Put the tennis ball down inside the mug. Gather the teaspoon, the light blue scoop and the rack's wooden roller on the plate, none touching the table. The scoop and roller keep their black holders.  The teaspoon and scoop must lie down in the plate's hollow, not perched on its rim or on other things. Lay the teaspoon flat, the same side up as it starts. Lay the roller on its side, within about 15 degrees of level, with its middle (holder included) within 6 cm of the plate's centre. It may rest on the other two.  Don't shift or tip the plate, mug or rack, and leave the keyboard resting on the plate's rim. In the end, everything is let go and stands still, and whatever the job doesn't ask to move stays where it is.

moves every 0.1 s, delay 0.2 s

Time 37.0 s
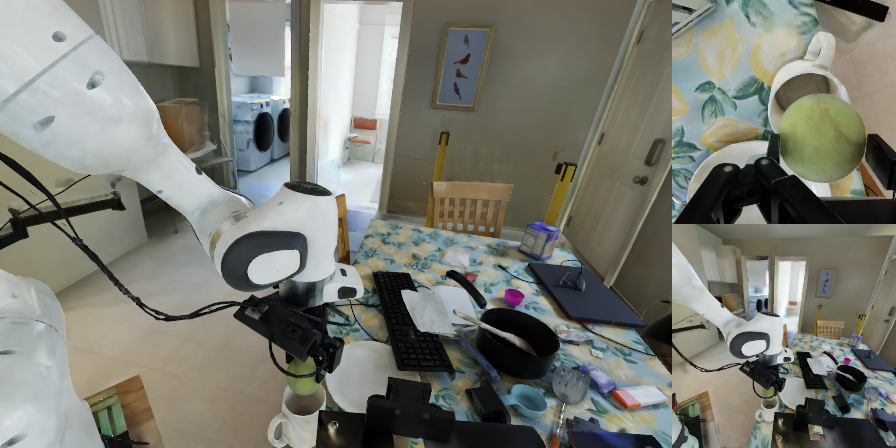C525 R493625358501600500417500556062e412493303

R502502499
R502502499
R501502500
hold
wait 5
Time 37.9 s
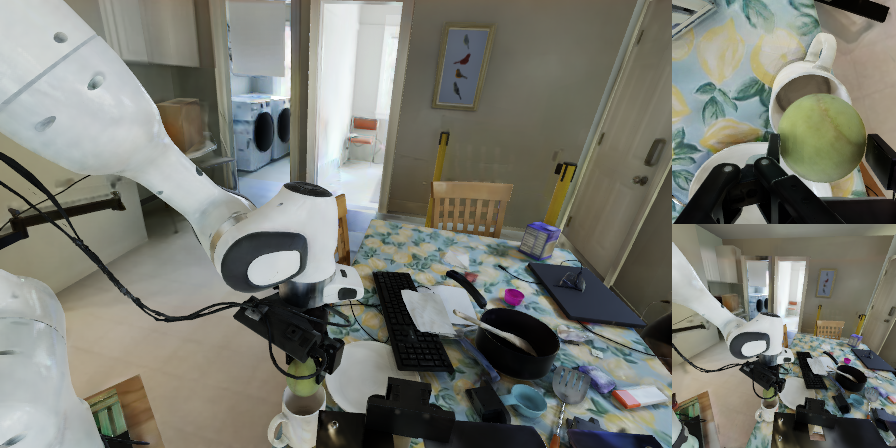C525 R493626358501600500417500556062e412493303

R501498500
R501498500
R501508500
R500517499
R500525499
R498529498
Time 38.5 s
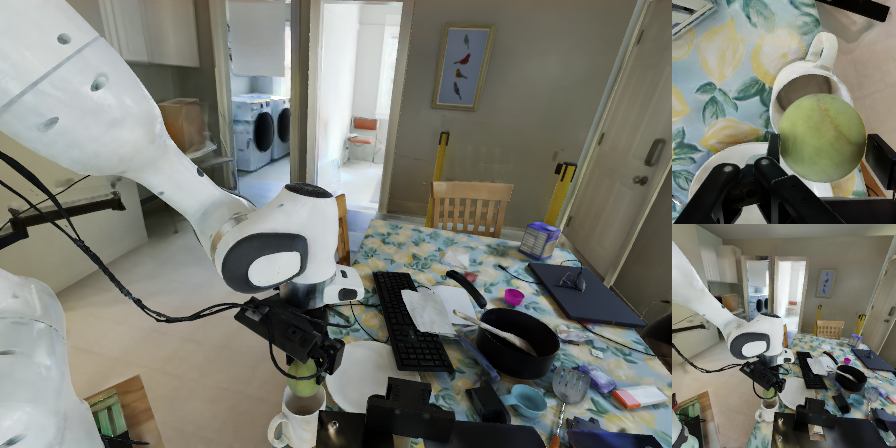C525 R494626358501600500417501556062e414492305

R497527497
R497523497
R497518498
R498513498
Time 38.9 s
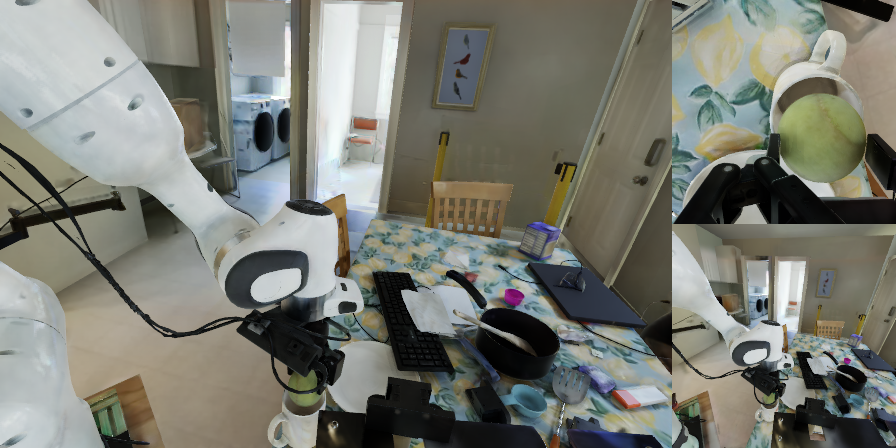C525 R494633358501600500417501556062e418492308

R497511498
R497510498
R497511498
R497512498
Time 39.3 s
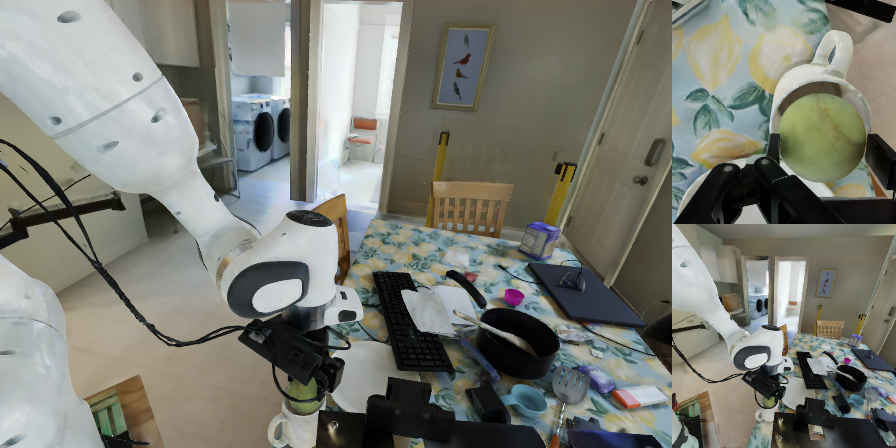C525 R494637358501600499417501556062e422492311

R496509498
R496507498
R496504498
R496502498
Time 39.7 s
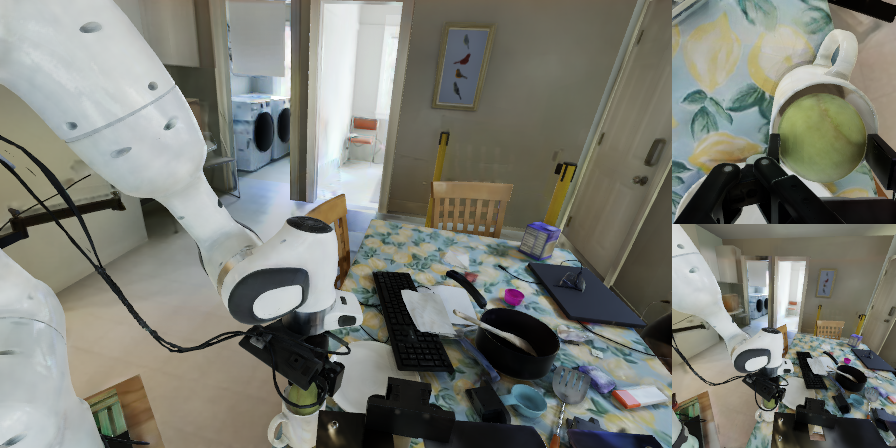C525 R494640358501600499417501556062e424492313

R496501499
R496501499
R497501499
R497500499
R498500500
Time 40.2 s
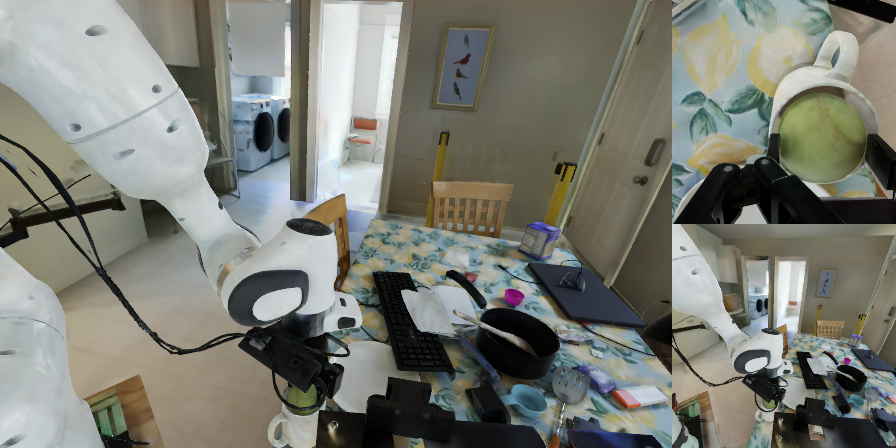C525 R494640358501600499417501556062e425492313

R498499501
R498498502
R499498501
R499498501
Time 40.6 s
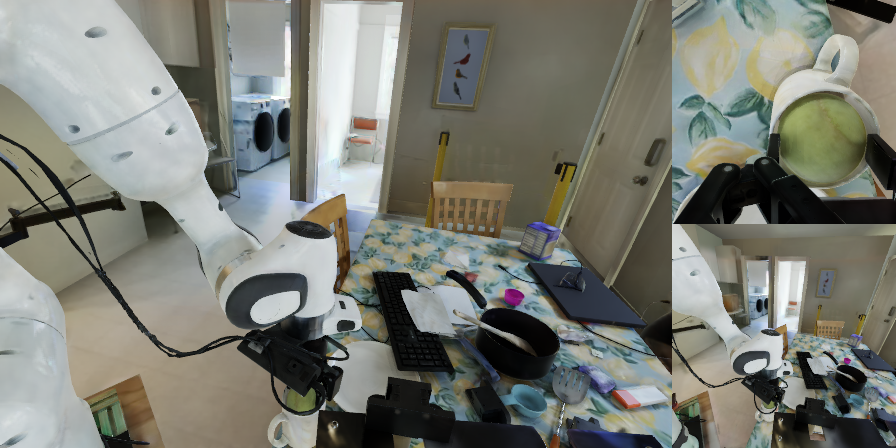C525 R494641357500600500417500556062e425492313

hold
hold
hold
hold
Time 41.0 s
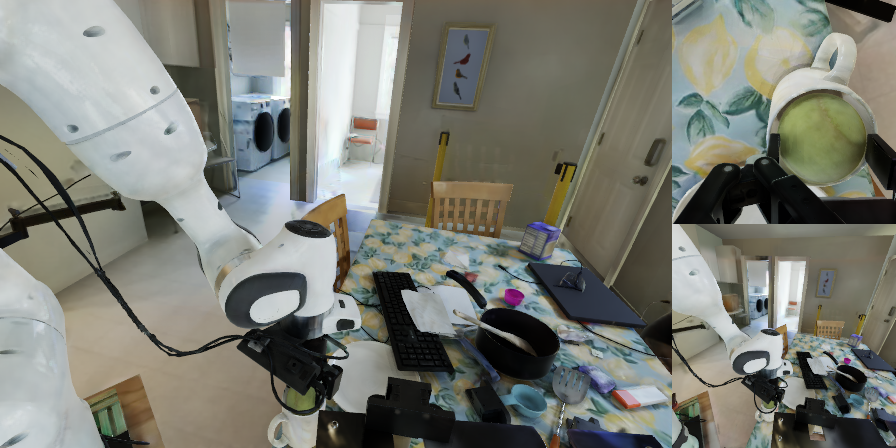C525 R494640357501600500417500556062e425492313

hold
hold
hold
R500500499500500501514
R500500500500500501510
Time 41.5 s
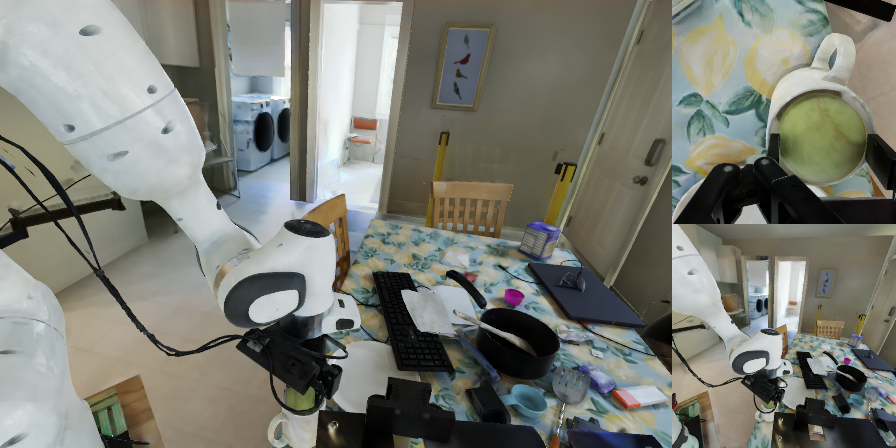C525 R493640357501600500417500556062e424492313

R500500500499500501510
R500500500499500501505
hold
hold
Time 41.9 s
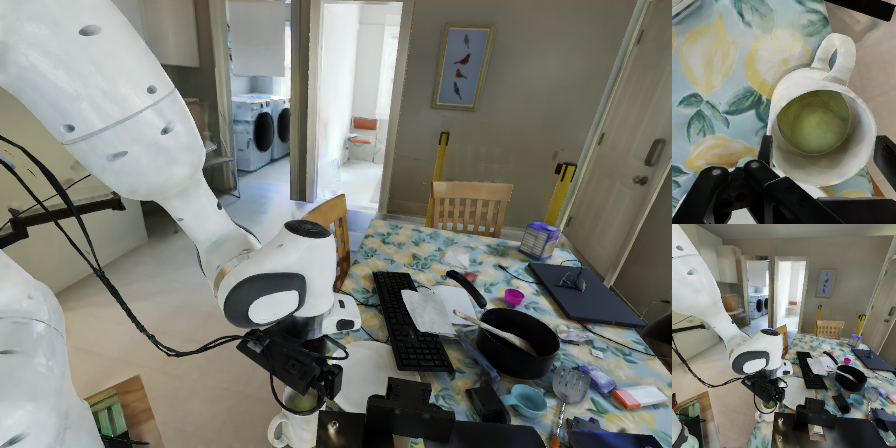C525 R493640357500600501417500556072e424492312

hold
hold
hold
hold
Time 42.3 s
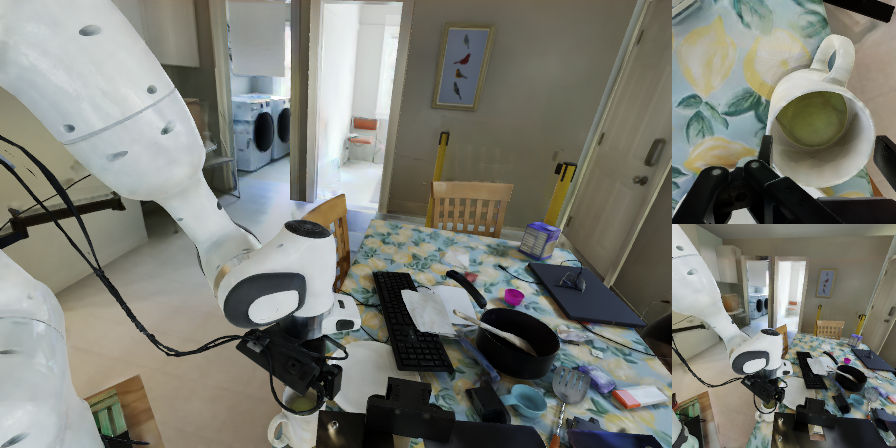C525 R493640357500600500417500556072e424492312

hold
R502489505
R503479509
R515475515500496499493
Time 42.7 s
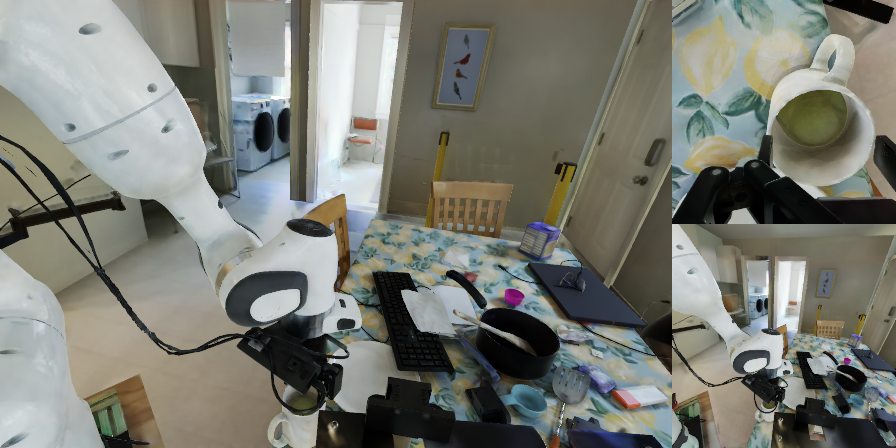C525 R493640357499600500417500556072e424492312

R526475520501492499493
R532479521500489499495
R539492518500487500493
R544505516500485500493
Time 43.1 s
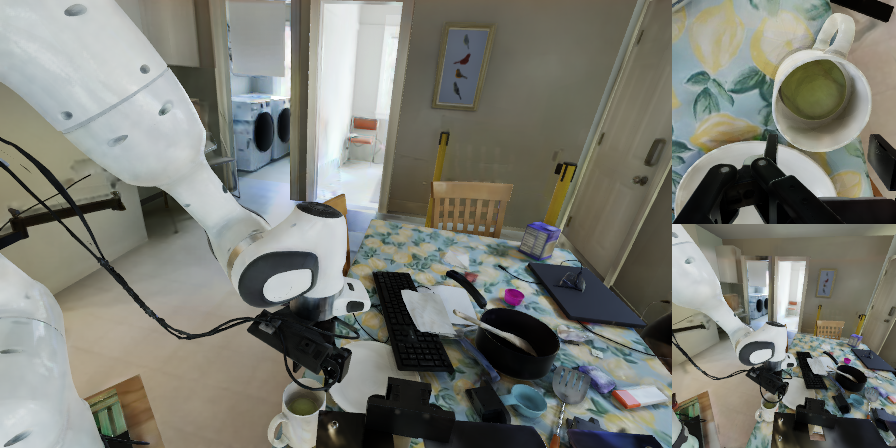C525 R498633362500600500415500552065e423492312

R547515515499485501493
R539518511499488502500
R541520510499487501492
R544520508499486501492
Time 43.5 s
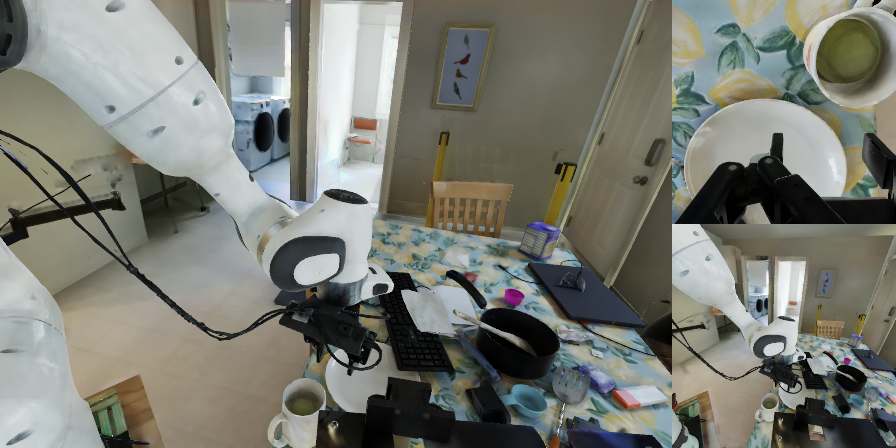C525 R510631366501600501408501539058e430493317

R549520507499484501494
R542517505500487500500
R543518502500487501492
R545519499500486501492
